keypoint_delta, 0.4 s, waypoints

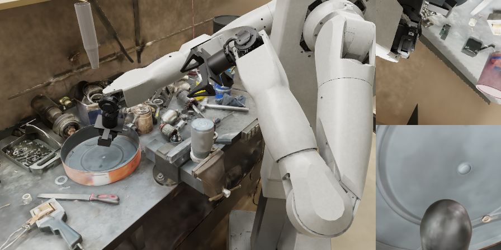R -309 721 906, -20 96 21, -98 -20 0, 21. L 0 403 771, -79 61 12, 21 44 -87, 89. Camera 833, 0 59 81, 100 0 0

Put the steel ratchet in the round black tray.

R499539505475496499516504496
